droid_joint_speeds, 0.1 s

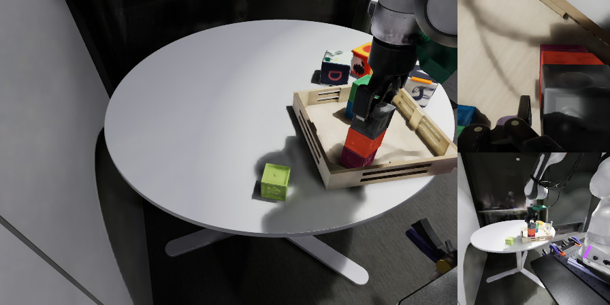R joints 0 9 14 -142 -4 151 3, 459 120 142, 0 0 -100, -26 97 0, 74. Camera 142 548 547, 65 -24 -72, -42 -90 -8

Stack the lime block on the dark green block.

[0.00, 0.04, 0.00, 0.02, -0.01, 0.00, 0.01, 0.14]
